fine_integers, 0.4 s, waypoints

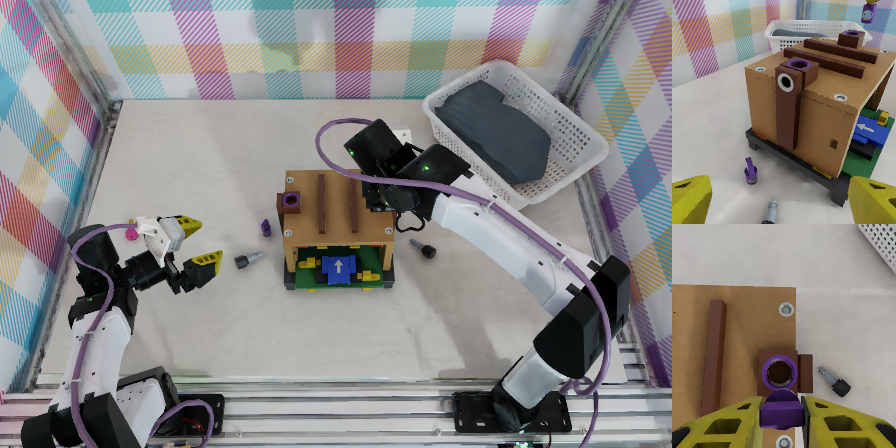R 327 -91 245, 57 1 -82, 5 -100 3, 18. L 260 226 189, 59 -78 -20, -80 -60 1, 69. Camera -159 -6 967, 50 1 -87, -1 -100 -1
32651,-9140,24541,29849,886,9436,1805,25978,22635,18922,18598,-9178,15067,6890

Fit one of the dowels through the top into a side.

34337,-8880,23719,29563,233,10612,0,25923,22611,19144,18585,-9197,15073,6934
